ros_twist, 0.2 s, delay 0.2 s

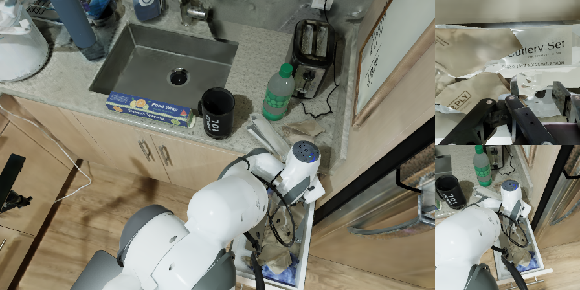R 668 -224 -78, 2 -13 -99, 98 18 -1, 44. Camera 274 -125 942, 39 20 -90, 46 -89 0

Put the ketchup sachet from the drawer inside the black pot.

twist: {linear: {x: -0.013, y: -0.017, z: -0.016}, angular: {x: 0.00, y: 0.00, z: -0.01}}
gripper: {position: 0.044}
